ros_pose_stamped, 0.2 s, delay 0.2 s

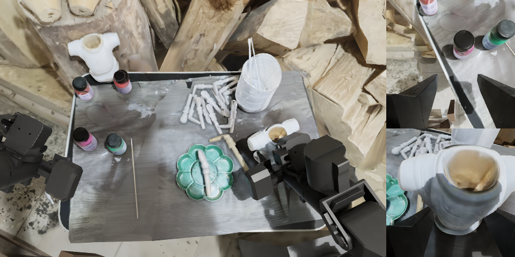R 263 -181 46, 70 13 -70, 18 -98 -1, 55. L 347 251 89, 35 -27 -90, -63 -77 -1, 50. Camera 148 27 671, 31 -9 -95, -24 -97 1
right_pose: {position: {x: 0.2627, y: -0.1811, z: 0.0464}, orientation: {x: -0.918, y: -0.081, z: -0.387, w: 0.037}}
right_gripper: {position: 0.0553}
left_pose: {position: {x: 0.3473, y: 0.2508, z: 0.0887}, orientation: {x: 0.917, y: -0.329, z: 0.214, w: 0.071}}
left_gripper: {position: 0.0497}

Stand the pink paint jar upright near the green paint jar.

right_pose: {position: {x: 0.2602, y: -0.1824, z: 0.0435}, orientation: {x: -0.920, y: -0.078, z: -0.382, w: 0.033}}
right_gripper: {position: 0.0762}
left_pose: {position: {x: 0.3472, y: 0.2508, z: 0.0887}, orientation: {x: 0.917, y: -0.329, z: 0.214, w: 0.070}}
left_gripper: {position: 0.0565}
